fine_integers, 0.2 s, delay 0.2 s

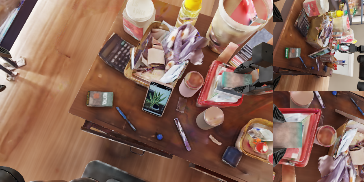R 529 -235 161, -11 41 -91, 97 24 -1, 47. L 291 418 205, 32 -88 -34, -94 -35 0, 94. Camera 195 -18 851, 26 10 -96, 36 -93 0
52900,-23488,16089,-17073,-21830,-3709,4742,29056,41838,20457,17582,-12250,12302,9440

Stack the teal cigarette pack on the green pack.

53004,-23242,18138,-17072,-21869,-3842,4278,29049,41828,20450,17580,-12253,12293,9440
